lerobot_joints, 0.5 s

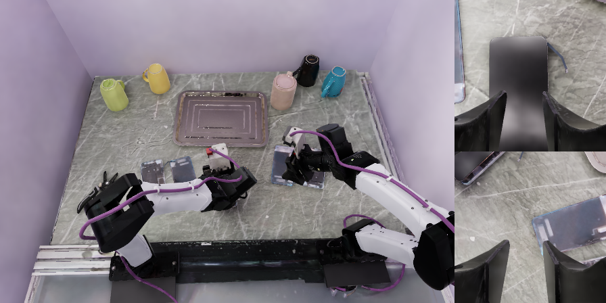R joints 22 61 37 -23 -30 -23, 227 -138 123, 37 68 -63, 85 -53 -7, 39. L joints -62 92 47 -18 -46 -60, 240 63 61, 79 5 -62, 13 -99 8, 41. Camera -187 61 965, 51 -2 -86, -7 -100 -2
{"right_j1.pos": 21.7, "right_j2.pos": 60.9, "right_j3.pos": 36.9, "right_j4.pos": -23.3, "right_j5.pos": -29.7, "right_j6.pos": -22.7, "right_grip.pos": 45, "left_j1.pos": -62.1, "left_j2.pos": 91.7, "left_j3.pos": 46.6, "left_j4.pos": -18.1, "left_j5.pos": -46.1, "left_j6.pos": -59.9, "left_grip.pos": 48}

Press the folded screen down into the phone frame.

{"right_j1.pos": 21.7, "right_j2.pos": 60.9, "right_j3.pos": 36.9, "right_j4.pos": -23.3, "right_j5.pos": -29.7, "right_j6.pos": -22.7, "right_grip.pos": 47, "left_j1.pos": -61.9, "left_j2.pos": 97.1, "left_j3.pos": 47.6, "left_j4.pos": -18.4, "left_j5.pos": -46.1, "left_j6.pos": -61.2, "left_grip.pos": 48}
